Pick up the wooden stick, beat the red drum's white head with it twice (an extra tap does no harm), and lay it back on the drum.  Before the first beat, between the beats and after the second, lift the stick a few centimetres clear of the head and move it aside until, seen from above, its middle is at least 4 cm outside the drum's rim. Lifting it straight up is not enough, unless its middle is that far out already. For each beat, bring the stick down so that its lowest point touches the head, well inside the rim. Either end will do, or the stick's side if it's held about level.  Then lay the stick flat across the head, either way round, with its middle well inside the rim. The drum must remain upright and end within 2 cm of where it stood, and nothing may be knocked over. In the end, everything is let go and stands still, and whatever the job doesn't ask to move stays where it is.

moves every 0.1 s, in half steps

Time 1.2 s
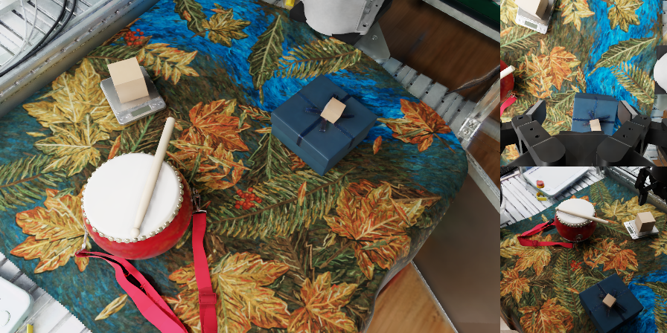C561 R510604389501600502566498575085e584517478

R487504488500480500500
R474508476500462500500
R452518457500438500500
R441522447500418500500
R436524442498414499500
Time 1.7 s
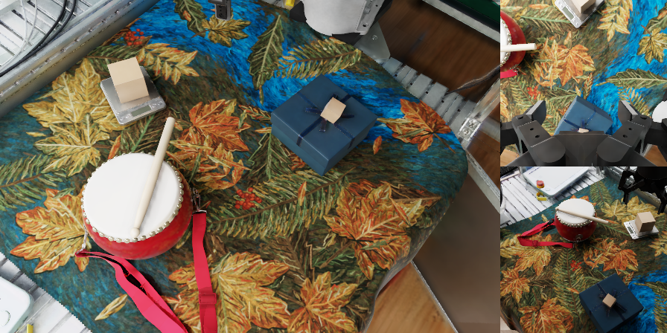C561 R501607380500600501518499598085e573513470

R437524444499414498500
R439526446501414498500
R439528445500414500500
R439532445498414499500
R441534447498414499500
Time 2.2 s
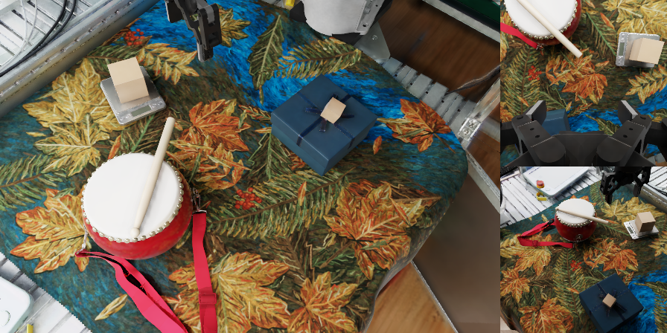C561 R485615366499600501440499580085e557510453

R442538448501414498500
R445542446501414498500
R453540455499426498500
R460538465499438498500
R477524479501458498500
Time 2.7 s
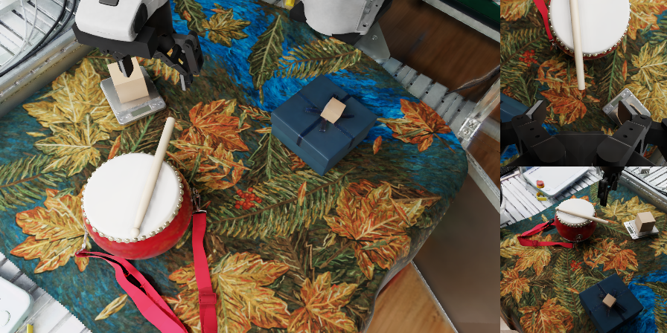C561 R474625355500600501403500524085e548512436

R486516483500476500500
R494506492498490499500
hold
hold
hold
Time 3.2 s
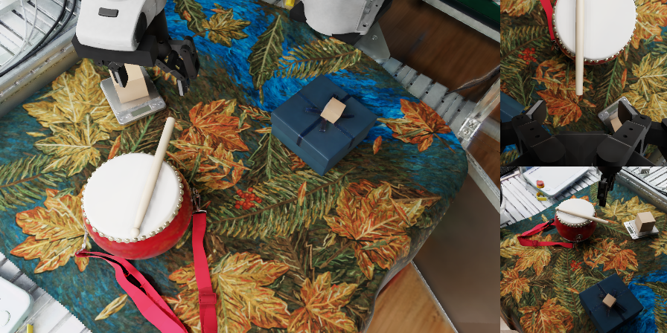C561 R473626354500600500401500517085e546513433

hold
R501524498500500500460
R503548497500500500460
R504578495500500500461
R505588491500502500470
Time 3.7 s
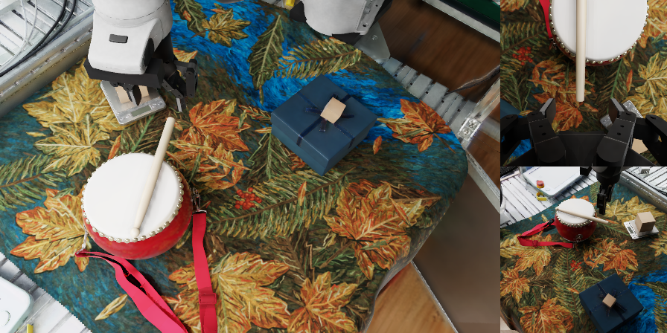C561 R473637353500600501401500517059e544515428

R502584492500502500479
R502578494499502502488
R501556496
R501542496
R501524496
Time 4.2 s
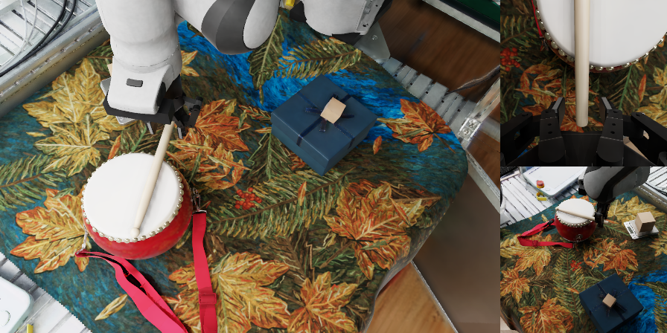C561 R474654353500600501402500518042e540520419

R499516498
R501508498498500499460
R501504498498500499460
R500502500500500500461
R500502500500500500470
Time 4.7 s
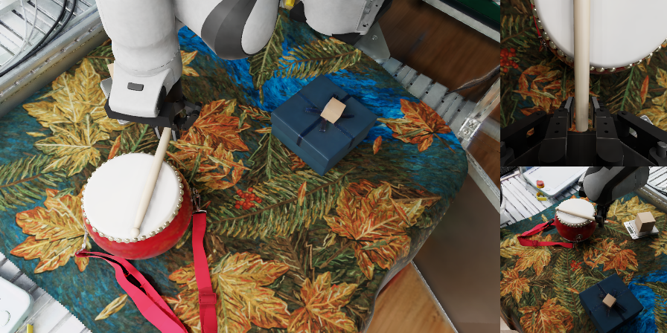C561 R474655353500600500402500518018e540520418

R500502500500500500479
R499500498500500500486
R499500498500500500486
R500482500500500500486
R499466504
R499432546
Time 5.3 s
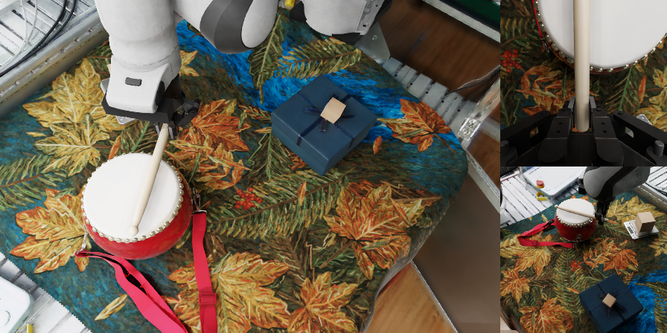C561 R474651353500600500402500518014e541519421

R497414587
R500438621
R501472623
R501502604
R497500587
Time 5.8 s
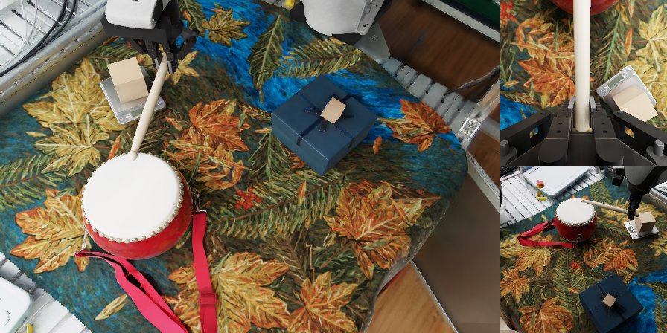C561 R473641380500600500402500518014e547512441

R498494556
R500498535
R500500513
R501498504
hold
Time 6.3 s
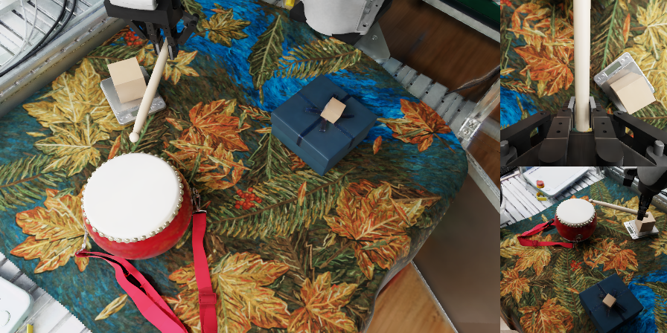C561 R473640387500600500402500518014e549511446

hold
hold
hold
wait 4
R497502480504500499490
R495504461507500498490
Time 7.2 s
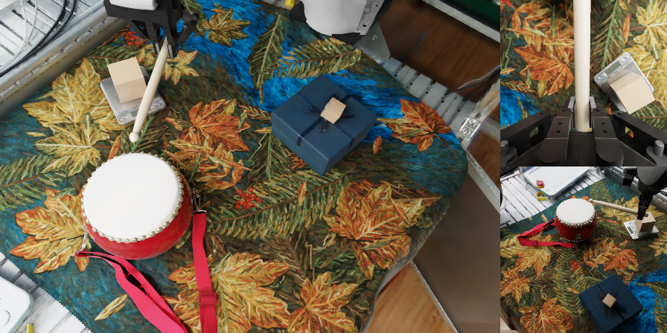C561 R473640385500600502402500518014e548511444

R487512430520498497490
R483518418526500495490
R486528435529500494490
R488534463523500494490
R493526494511502497490
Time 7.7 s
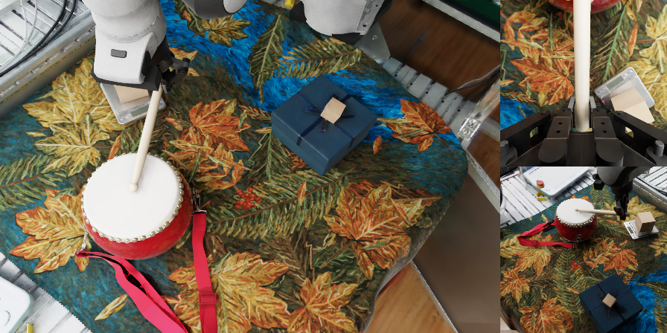C561 R470646372504598521402500518014e541517426

R497514497
R504496507489500503490
R506488516480500505490
R512470551472500504490
R515460575472498502490
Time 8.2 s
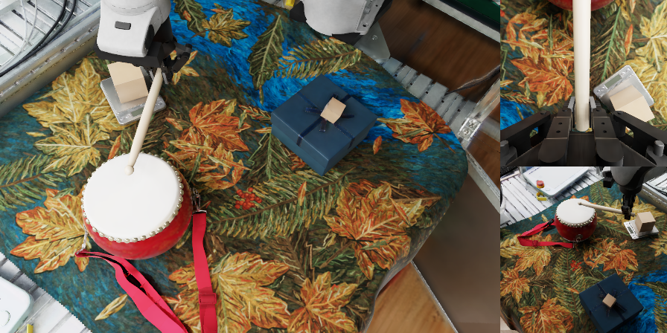C561 R471643378501600508402500518014e544514434

R515472571479498502490
R514490552487500502490
R501506498499500502490
R494508465506500500490
R485520429520500497490
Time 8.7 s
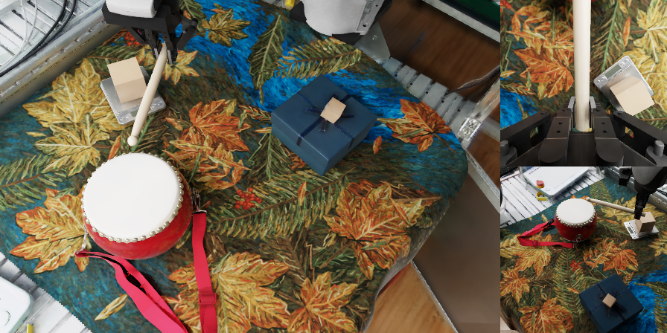C561 R472641382501600504402500518014e548512442

R483538416527500493490
R486542435527500493490
R488530463522500496490
R494512492511500499490
R499508498
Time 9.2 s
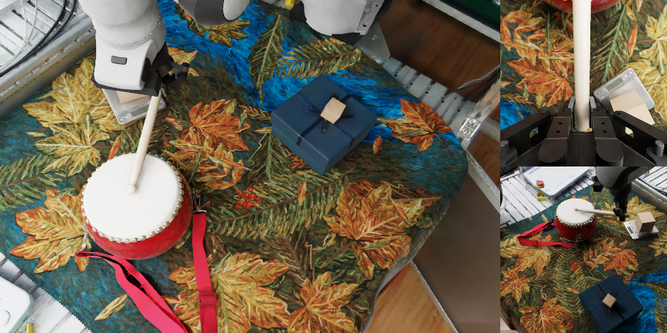C561 R470648371504598522402500517014e540517425

R504500507489500501490
R505492518480500503490
R510466551472500502490
R515448575472500504490
R516462572480500505490
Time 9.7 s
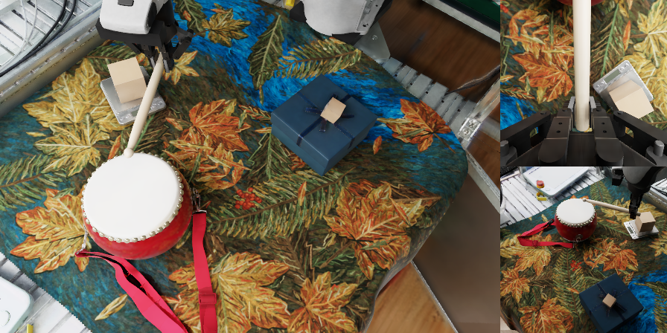C561 R472640382501600504402500518014e546512439

R515488555487500502490
R505508518
R498504501
R497498495
hold
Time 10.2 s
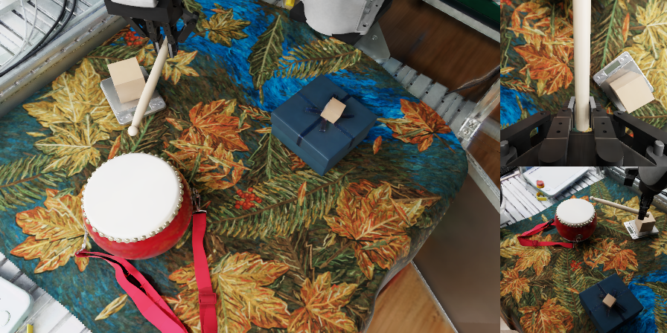C561 R473640387500600500402500518014e550511447

hold
hold
hold
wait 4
R497500476502500501490
R493502454
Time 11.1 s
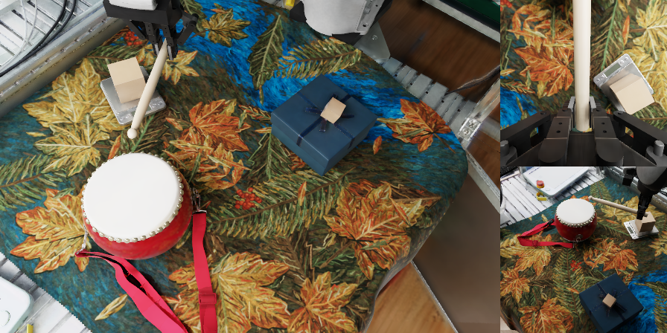C561 R472640384500600500402500518014e549511444

R486506413504500499490
R481510394507500498490
R476518384509500498490
R476524389507502498490
R480532413505502497490
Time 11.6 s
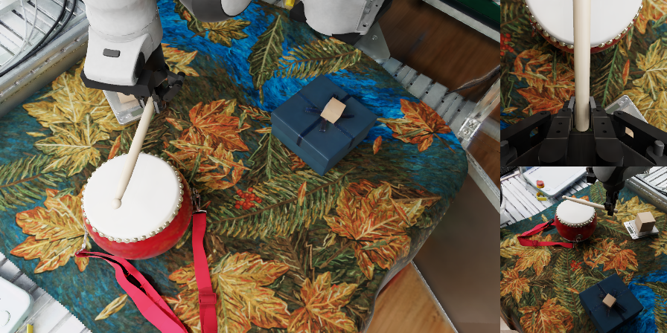C561 R468645357501600505402500518014e540518424

R484536428
R490538457
R493538475502500501490
R497528491
R497518495
